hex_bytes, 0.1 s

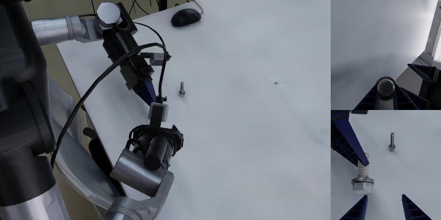R -3 936 667, 14 48 87, 99 1 -17, 46. L -27 949 745, 54 46 -70, 36 -89 -30, 19. Camera 1038, 0 79 61, 100 0 0

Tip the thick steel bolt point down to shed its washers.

8217DF82F8418097D88DA82E7FB7E97CE7F4788FFF
